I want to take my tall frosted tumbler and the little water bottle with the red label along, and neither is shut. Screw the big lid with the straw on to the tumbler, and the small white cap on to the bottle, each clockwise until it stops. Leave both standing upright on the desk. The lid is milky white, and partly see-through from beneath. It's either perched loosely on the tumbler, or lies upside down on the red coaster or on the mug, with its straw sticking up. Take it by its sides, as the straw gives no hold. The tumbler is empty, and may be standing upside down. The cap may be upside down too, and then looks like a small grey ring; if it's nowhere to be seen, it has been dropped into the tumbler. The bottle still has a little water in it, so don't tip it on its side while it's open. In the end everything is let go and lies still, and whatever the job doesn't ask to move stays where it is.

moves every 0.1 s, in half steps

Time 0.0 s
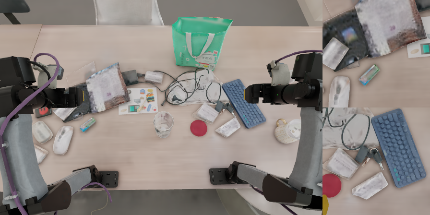C568 R594638320500589546600498503093 L417639319502587549600499499093

R527506484512516497500 L534502489501508498500
R553510468525530494500 L568502479502516496500
R588516449541550488500 L613504463503526493500
R607506447560562482500 L635496449509530491500
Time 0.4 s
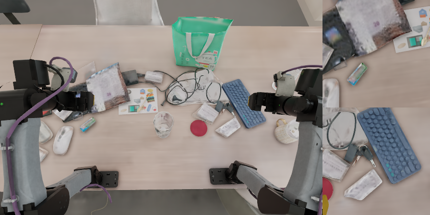C568 R602645313509585551599497487093 L430641316510588547599496485093

R619510450567568474500 L645492442512530488500
R624514457570570469500 L643494446512528488500
R624522457567570465500 L641496454510526487500
R624526453567572461500 L639498459510522487500
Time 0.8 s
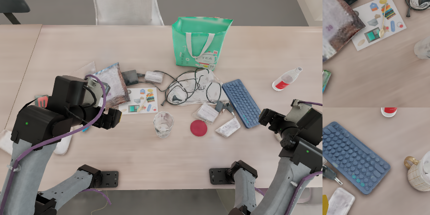C568 R618657300540567562586495450093 L456641305527586544591492460093

R622536447565570456500 L640498462511520485500
R622542443564568453500 L639496464512520484500
R621542460556556451500 L640492467513518482500
R619532479551546453500 L643494473512520484500
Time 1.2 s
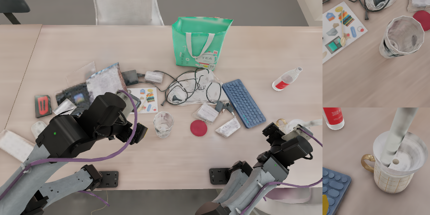C568 R634676290569548554563497422093 L480642295541582540581489442093

R600498509539526459500 L626498482510514485500
R586466528532514464500 L604498491509510486500
R561432529528508464500 L558490503508500488500
R542424518524506467500 L531488510507496490500
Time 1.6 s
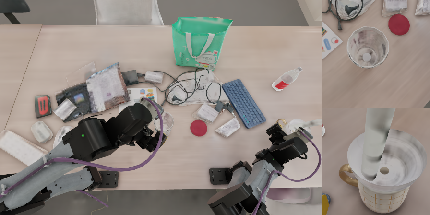C568 R644683292576540552557499418093 L495643292547580537574486434093

R523432507520506472500 L512488512507494494500
R514448502516504481500 L508490511507494494500
R509462500511504485500 L506490510506494496500
R507470499510504489500 L507492508504496495500
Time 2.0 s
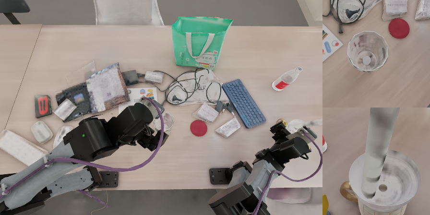C568 R646678293579531553557499418093 L496643293548579539575486435093

R505476498508504493500 L504494506
R504486497504502495500 L503496504
R501494498
hold
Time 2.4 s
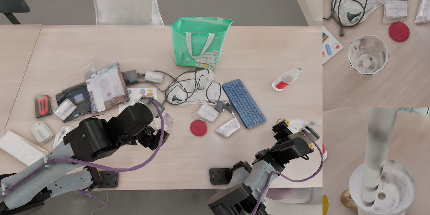C568 R647675293580527553556499417093 L496642294548578540576486436093

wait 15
R506518505
R516530508501500503500
R526540515
R533540518506500501500
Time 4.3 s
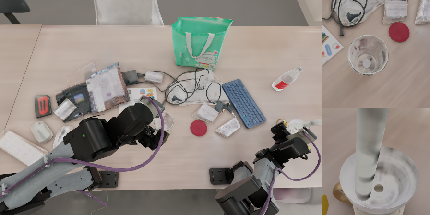C568 R649684293579534551554499416093 L496642294548578540576486436093

R533510524511498492500
R534482527516498485500
R535466530516496481500
R534470531514496484500
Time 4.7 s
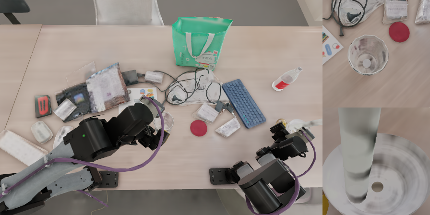C568 R653690295579535550554500416093 L496642294548578540576486436093

R534472531513496486500
R536466532511496485500
R531458528511496485500
R524458525511496485500
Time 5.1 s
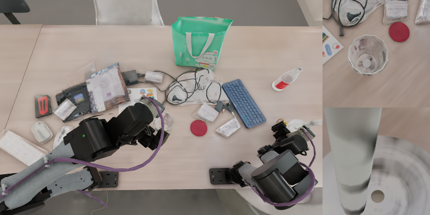C568 R655690297579534551554500416093 L496642294548578540576486436093

R517462519510496487500
R514468518509498491500
R512472517509498491500
R513472515508498493500
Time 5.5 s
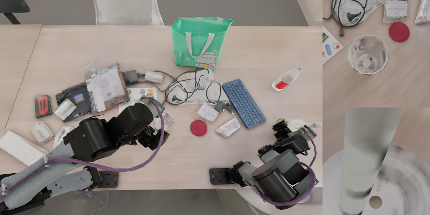C568 R656689298580531552554501416093 L496642294548578540576486436093

R511476514508498493500
R506482510504498495500
R501492507
hold
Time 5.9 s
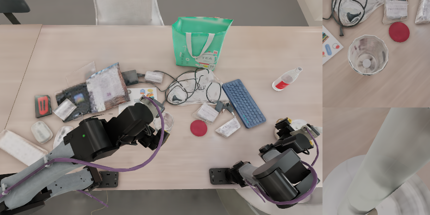C568 R658686299581528552554501416093 L496642294548578540576486436093

hold
R500502500500500500493
R500502500500500500493
R501502498500500500486
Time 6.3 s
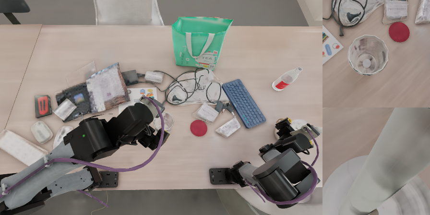C568 R658686299580527553555501416091 L496642294548578540576486436093

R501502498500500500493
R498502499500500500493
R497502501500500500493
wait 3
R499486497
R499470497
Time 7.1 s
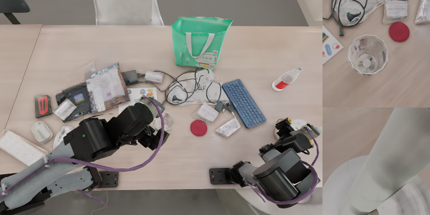C568 R658685299580527553555502416090 L496642294548578540576486436093

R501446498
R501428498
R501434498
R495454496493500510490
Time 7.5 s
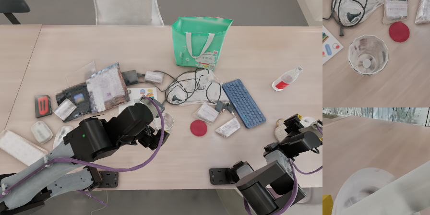C568 R659672300582520554555501416085 L496642294548578540576486436093

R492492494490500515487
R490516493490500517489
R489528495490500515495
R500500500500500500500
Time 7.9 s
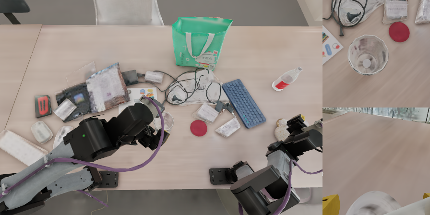C568 R658670299581524553555502416072 L496642293548578540576486436093

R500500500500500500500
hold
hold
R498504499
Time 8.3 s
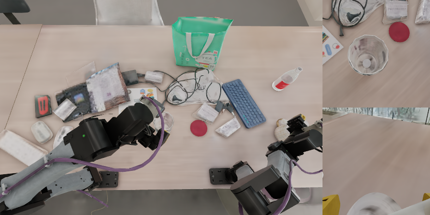C568 R659669299581523553555502416072 L496642293548578540576486436093

R492492512480496506521
R486482524462492511521
R480474533436480518511
R476480522416474522500
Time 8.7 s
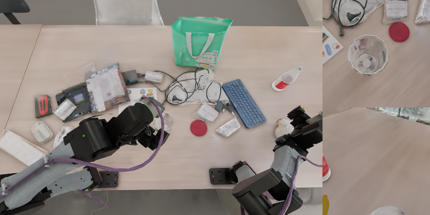C568 R658664305577530556560495420092 L496642293548578540576486436093

R476516500402466529500
R473558483392458537500
R467586471386452544500
R457582469389446547500
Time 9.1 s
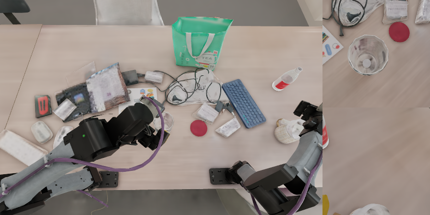C568 R660658309565557550573471438092 L496642293548578540576486436093

R455564465395442545500
R452554462397440544500
R451562455400436548500
R451570444403432551500
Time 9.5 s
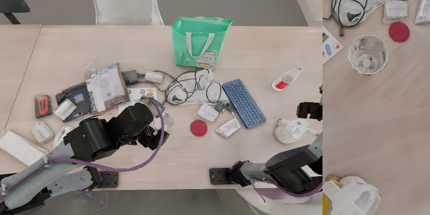C568 R661662310540586530591465478092 L496642293548578540576486436093

R452588433407426556500
R454598425414422561500
R455586426427430556500
R459568428438440551500
